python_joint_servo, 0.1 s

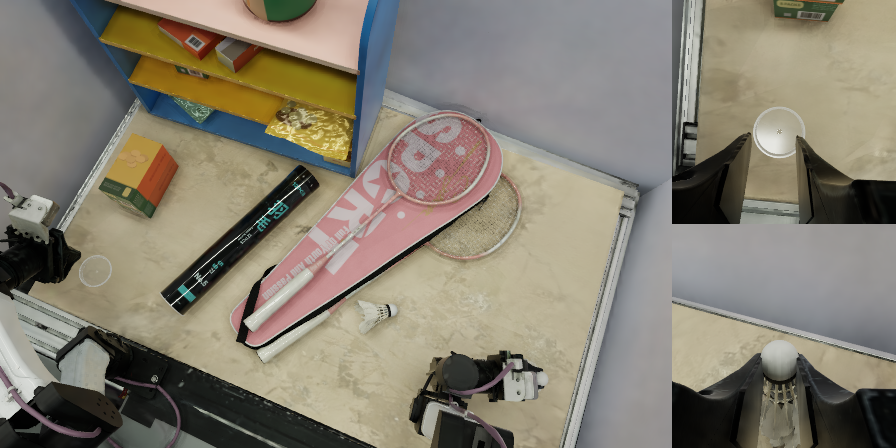R joints 6 100 15 84 76 2, 277 -441 104, 35 -94 -2, -94 -35 -1, 22. L joints 65 54 43 -53 38 50, 157 448 135, 70 6 -71, 10 -99 1, 32. Camera 135 -106 1047, 27 11 -95, 39 -92 0
right.servo_j([0.109, 1.737, 0.254, 1.459, 1.319, 0.035])
right.gripper.move(0.022)
left.servo_j([1.129, 0.935, 0.745, -0.924, 0.655, 0.878])
left.gripper.move(0.032)

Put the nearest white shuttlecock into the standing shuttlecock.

right.servo_j([0.111, 1.741, 0.228, 1.453, 1.313, 0.049])
right.gripper.move(0.000)
